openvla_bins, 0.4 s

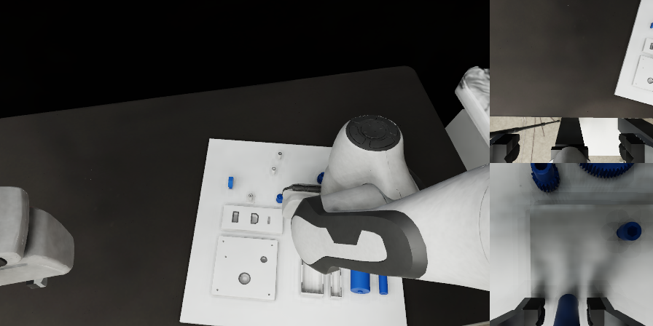R 168 111 790, 0 53 85, 100 7 -5, 32. L -268 130 454, 1 54 84, 98 -16 9, 78. Camera 765, 0 -53 -85

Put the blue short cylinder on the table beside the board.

128 129 128 128 128 128 0 152 121 153 128 130 132 255
